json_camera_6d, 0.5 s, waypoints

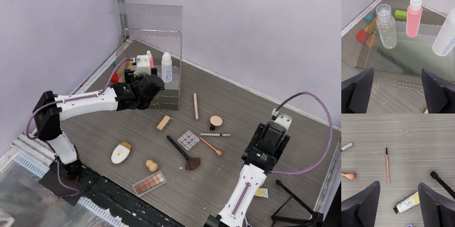R 328 114 1105, 40 -20 89, 85 44 -29, 51. L -113 -131 1244, -8 -64 76, 100 -5 6, 64. Camera 1215, 0 -54 -84
{"right": {"position": [0.328, 0.114, 1.105], "rotation": [0.332, -0.878, -0.345, 0.852, 0.436, -0.290], "gripper": 0.051}, "left": {"position": [-0.113, -0.131, 1.244], "rotation": [-0.001, -0.766, -0.643, 0.997, -0.054, 0.063], "gripper": 0.064}}

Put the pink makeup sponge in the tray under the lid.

{"right": {"position": [0.328, 0.114, 1.105], "rotation": [0.332, -0.878, -0.346, 0.852, 0.436, -0.289], "gripper": 0.052}, "left": {"position": [0.059, -0.044, 1.292], "rotation": [0.235, -0.856, -0.460, 0.901, 0.369, -0.228], "gripper": 0.079}}
